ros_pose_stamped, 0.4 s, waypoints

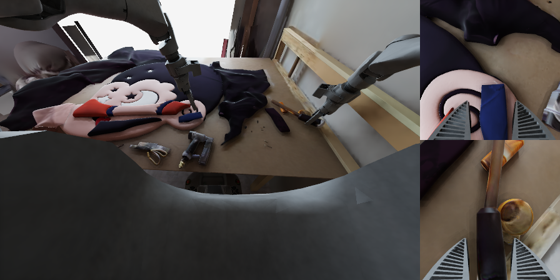R 302 -576 49, 24 -8 -97, 68 -70 22, 73. L 354 121 124, 6 -22 -97, -97 -25 0, 73. Base. Head 0 54. Camera -227 27 557, 60 0 -80, 0 -100 0
right_pose: {position: {x: 0.3022, y: -0.5761, z: 0.0494}, orientation: {x: 0.918, y: 0.377, z: 0.095, w: 0.083}}
right_gripper: {position: 0.0731}
left_pose: {position: {x: 0.3543, y: 0.1210, z: 0.1237}, orientation: {x: 0.784, y: -0.610, z: 0.093, w: 0.070}}
left_gripper: {position: 0.0733}
base: {forward: 0.0000, left: 0.0000, turn_left: 0.000}
head: {pan: -0.002, tilt: 0.939}

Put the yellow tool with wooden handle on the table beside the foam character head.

right_pose: {position: {x: 0.3025, y: -0.5772, z: 0.0477}, orientation: {x: 0.918, y: 0.377, z: 0.096, w: 0.083}}
right_gripper: {position: 0.0737}
left_pose: {position: {x: 0.3543, y: 0.1211, z: 0.1237}, orientation: {x: 0.781, y: -0.613, z: 0.090, w: 0.072}}
left_gripper: {position: 0.0739}
base: {forward: 0.0001, left: 0.0000, turn_left: 0.000}
